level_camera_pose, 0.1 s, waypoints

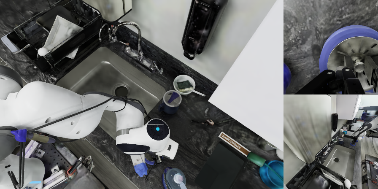R 48 925 187, -1 100 0, -33 0 94, 23. Camera 1102, 0 88 47, 100 0 0
R512731297499600500467500594023

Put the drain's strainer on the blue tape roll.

R512732297500600499466500594040
